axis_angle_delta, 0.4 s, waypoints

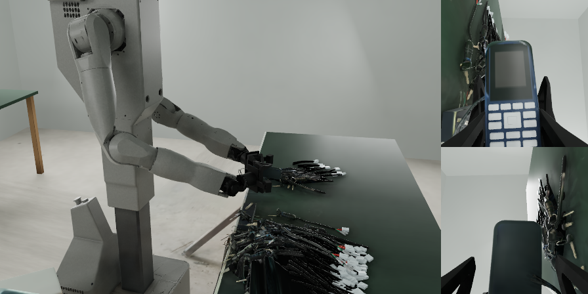R 611 66 125, 58 81 -1, -2 0 -100, 74. L 574 92 126, 67 -74 -1, 2 0 100, 49. Camera 958 -1663 881, -29 89 -34, 95 31 0

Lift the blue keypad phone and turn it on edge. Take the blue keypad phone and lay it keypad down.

right position: 0.0 1.0 0.2; rotation: 0.77 -0.63 0.01 0.2; gripper: 7.5
left position: 0.0 0.0 0.0; rotation: -0.36 0.51 0.78 0.1; gripper: 0.8
